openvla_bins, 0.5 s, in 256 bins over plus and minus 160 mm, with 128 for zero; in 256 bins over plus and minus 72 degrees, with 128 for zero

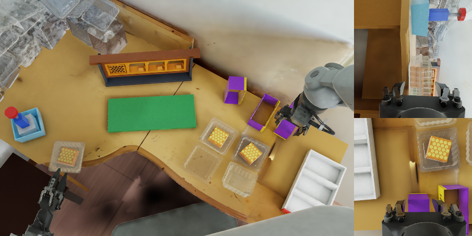R 352 36 1074, 0 37 93, -83 -52 21, 60. L -370 180 1067, 25 -90 36, 0 -37 -93, 67. Camera 1083, 0 -37 -93

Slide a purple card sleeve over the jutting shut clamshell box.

128 131 134 128 128 128 168 130 119 132 128 128 128 189
